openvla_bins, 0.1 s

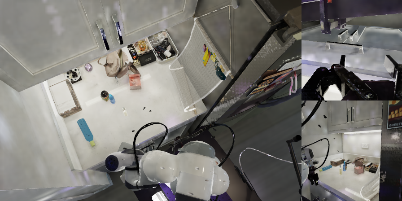R -103 331 1347, 20 16 97, -86 50 10, 70. Camera 1379, 0 -34 -94

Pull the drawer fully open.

129 131 137 132 124 128 203
